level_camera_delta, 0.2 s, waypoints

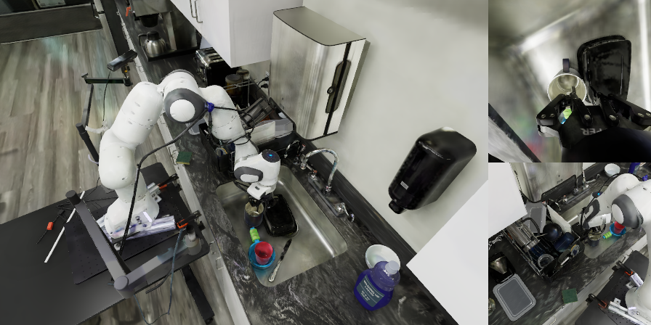R 83 1078 756, -6 100 -1, 100 6 3, 37. Camera 1172, 0 71 70, 100 0 0

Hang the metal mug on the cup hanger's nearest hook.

R507517502502499499499
